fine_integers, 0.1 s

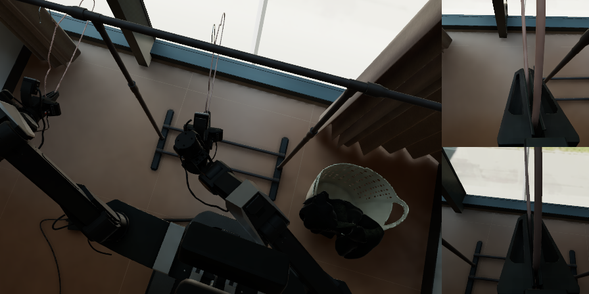R 397 178 900, 92 16 -37, 18 -98 2, 5. L 315 672 861, 81 7 -59, 8 -100 0, 5. Camera 100 31 1821, 23 8 -97, 33 -94 0
39658,17846,89975,-25163,-2493,-17146,471,31473,67185,86063,-27642,-1189,-14092,475

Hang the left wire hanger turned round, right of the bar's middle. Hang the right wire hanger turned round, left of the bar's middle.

40356,18107,91968,-24882,-2400,-17108,0,31463,67160,86040,-27652,-1195,-14083,0
